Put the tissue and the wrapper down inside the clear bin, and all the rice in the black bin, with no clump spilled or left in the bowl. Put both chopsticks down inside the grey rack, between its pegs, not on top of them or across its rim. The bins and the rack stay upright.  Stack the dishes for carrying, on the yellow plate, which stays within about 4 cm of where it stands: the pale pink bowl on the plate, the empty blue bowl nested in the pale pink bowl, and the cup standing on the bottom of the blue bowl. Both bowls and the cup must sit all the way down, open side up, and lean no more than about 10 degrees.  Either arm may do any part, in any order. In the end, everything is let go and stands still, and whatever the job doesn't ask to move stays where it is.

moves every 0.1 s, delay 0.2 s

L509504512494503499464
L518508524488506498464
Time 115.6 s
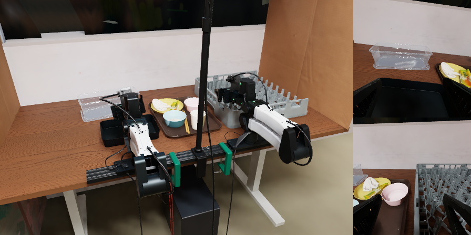C529 R560627553463508592593501537091 L444629515466510594593488535091

L516510522486505498482
L513501523488503498500
L515491528490503498500
L513490525492503499500
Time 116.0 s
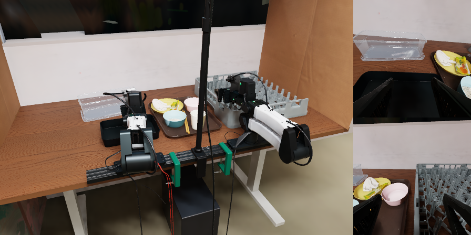C529 R560627553463508592593501537091 L450636520475525593595490529055

L514493527491504499500
L517492531490505498500
L516491529492504498500
L518493530491505497500
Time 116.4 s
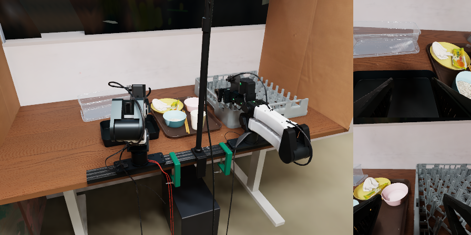C529 R560627553463508592593501537091 L456638528481540589597492524055

L521497532489506497500
L519491530493506497500
L521495531491507497500
L525497534489508496500
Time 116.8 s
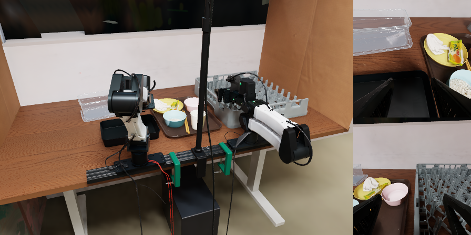C529 R560627553463508592593501537091 L461641536487555582598494520055

L523494532492508496500
L525495533492508495500
L528497534489509495500
L526496532492508495500
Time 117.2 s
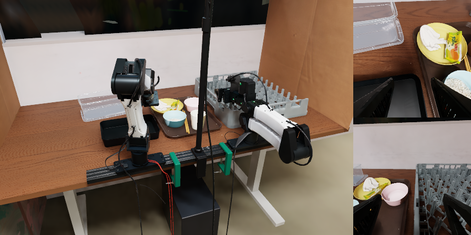C529 R560627553463508592593501537091 L466644544493568573599495515055

L527497533492509495500
L528499535489509495500
L526499532491509495500
L527499534491509495500
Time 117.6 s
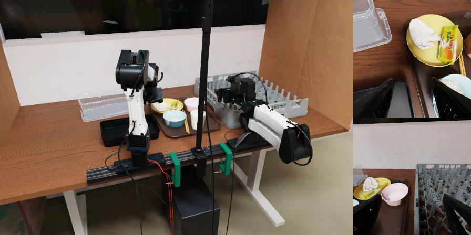C529 R560627553463508592593501537091 L473646553500579562599493509055

L529500535488510495500
L527499533491509495500
L527501532492510495500
L526501530491510495500
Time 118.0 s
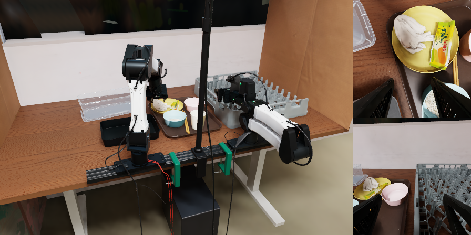C529 R560627553463508592593501537091 L479648562506588548599490505055

L527501532492510495500
L521501523496509496500
L519500519497508496500
L518499517496507497500
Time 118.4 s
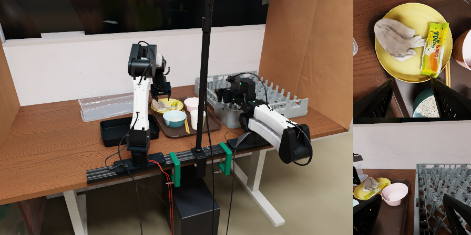C529 R560627553463508592593501537091 L485650569512593535599487500055

L518500519496507497500
L517502517497507497500
L514502515498506497500
L513501513498506497500
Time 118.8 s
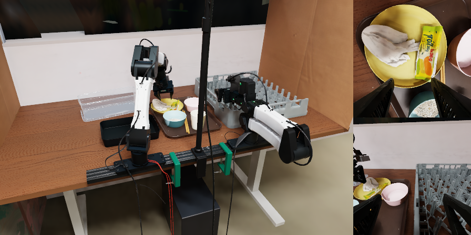C529 R560627553463508592593501537091 L488651573515595529599485497055

L513501513498506497500
L514502513498506497500
L513502512498505497500
L511502509499505498500
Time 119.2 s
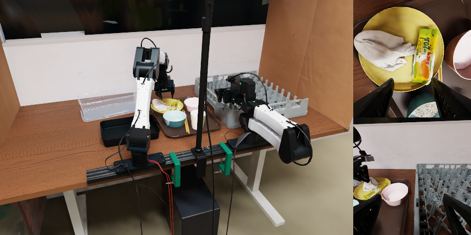C529 R560627553463508592593501537091 L490651576517596524599484495055

L510501507501504498500
L509500505501504498500
L508500505501503498500
L508500505501503498500
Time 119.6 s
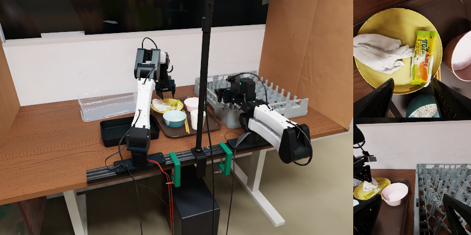C529 R560627553463508592593501537091 L491652577518596522598483495055

L507500505501503498500
L506501504501503499500
L504501503
L502501502
hold
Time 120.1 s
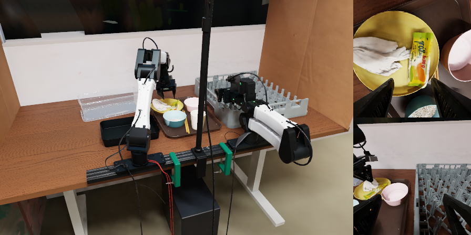C529 R560627553463508592593501537091 L493652578519596522598482492055

hold
hold
L507510509
L512520516
L515526517499501500500
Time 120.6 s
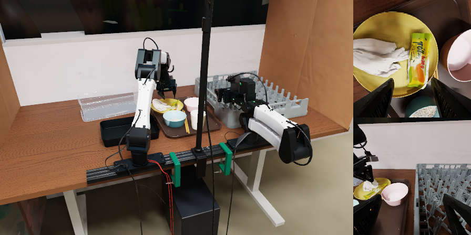C529 R560627553463508592593501537091 L493652579520595523598482491055

L509520509
L505516507
L503511507
L503513506
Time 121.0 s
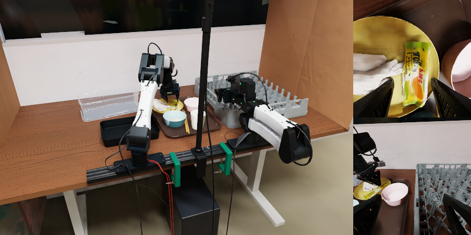C529 R560627553463508592593501537091 L497660583520596521598482489055

L503515503
L502513501
L501512501
L501512500
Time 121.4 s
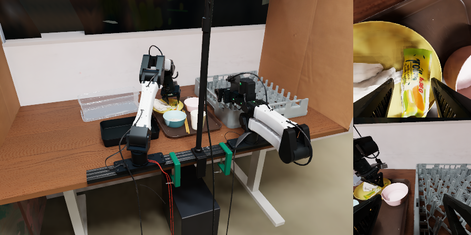C529 R560627553463508592593501537091 L499663586521595522598482488055

L501512500
L501512500
L500511499
L499508499
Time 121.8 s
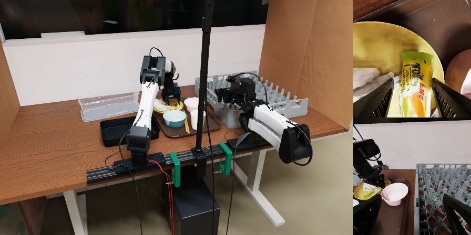C529 R560627553463508592593501537091 L499666586521595523598481488055

L499505498
L499504499
L499504499
L499504499
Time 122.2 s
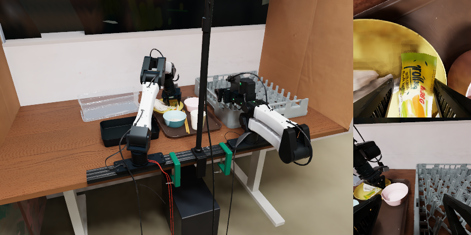C529 R560627553463508592593501537091 L500667586521595522598481488055

L499504498
L498503498
L498503498
L498503497
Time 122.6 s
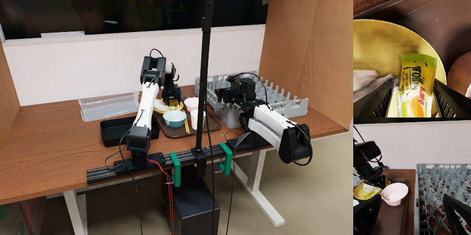C529 R560627553463508592593501537091 L500667587521595523598481489055

L498503498
L498503498
L498503498
L499503498
L499503498
L499502498
L499502499
L500502499
L499501499
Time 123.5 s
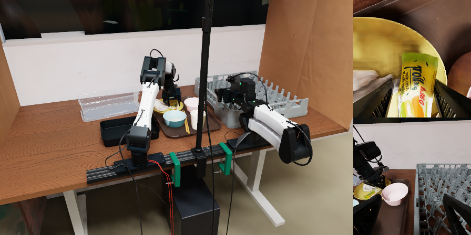C529 R560627553463508592593501537091 L500668586521595522598481490055

L499501499500500500473
L500500499500500500473
L500499499500500500487
L500498499500500500488
L500498499500500500489
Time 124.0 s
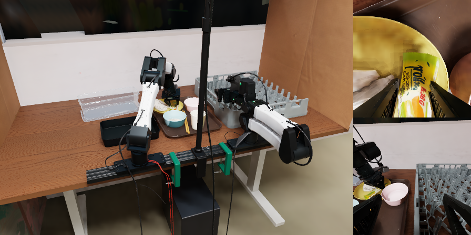C529 R560627553463508592593501537091 L499668586520595522598482490039

L501498499500500500490
L501498499
L500498499
L501498499
L501498499
L501498499
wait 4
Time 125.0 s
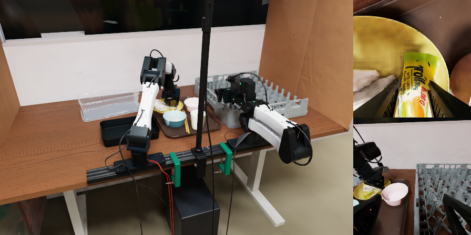C529 R560627553463508592593501537091 L499668586520595522598482490038

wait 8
L499475501
L499452500
L486439507505506503490
L473433519513511505490
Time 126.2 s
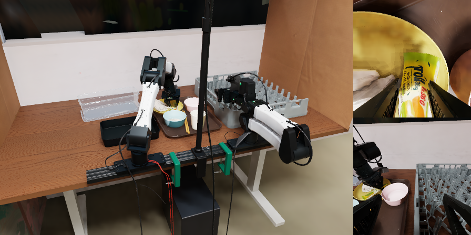C529 R560627553463508592593501537091 L499667583518597517598483491038

L462441519515516508490
L453448518515518510490
L456457517514516510490
L457459516514517511490
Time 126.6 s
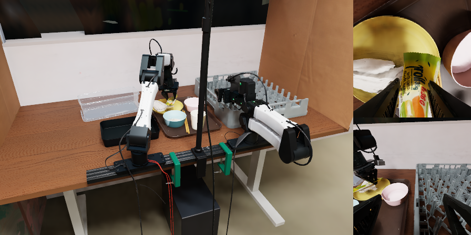C529 R560627553463508592593501537091 L494655581516598514597487481038

L457458514514518512490
L461458513513516510490
L456458513513516511490
L453459512513517511490
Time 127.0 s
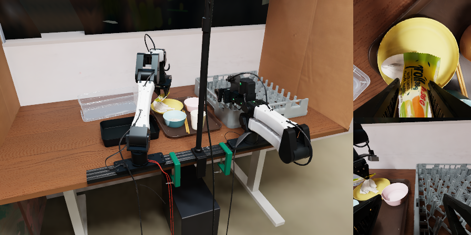C529 R560627553463508592593501537091 L482650582509598517594497466038

L455462512513516511490
L452464510512516510490
L451469508511517510490
L449474506510517510490
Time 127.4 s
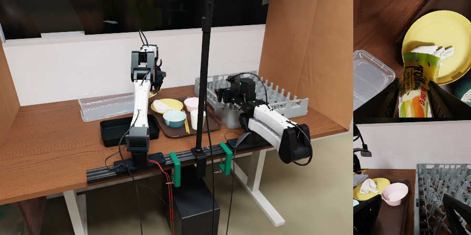C529 R560627553463508592593501537091 L470644583503598522588508453038

L447479504509517510490
L448481504508517510490
L448482504508518510490
L461482504508514508490
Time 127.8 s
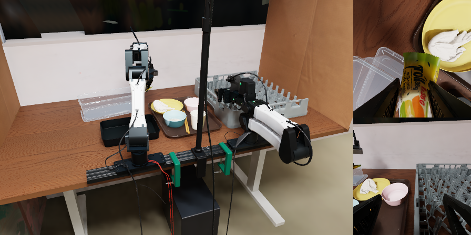C529 R560627553463508592593501537091 L456641583500596527579517441038

L462482504507514508490
L459481504508515508490
L452481504509516508490
L460482504508512506490
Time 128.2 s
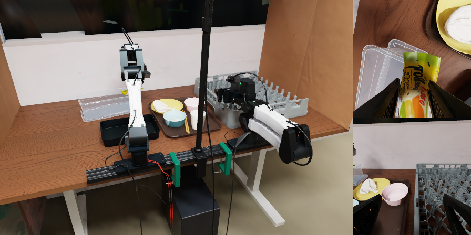C529 R560627553463508592593501537091 L444642583497596529570523432038

L462482502507513506490
L462481505508515506490
L457482506508517507490
L464482507508513505490
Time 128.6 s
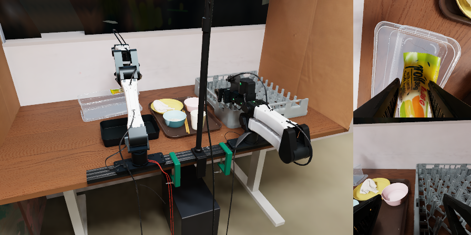C529 R560627553463508592593501537091 L431642582494595531560528426038

L468496510506511504490
L474513512503511503490
L475523513501511502490
L480529511500508501490
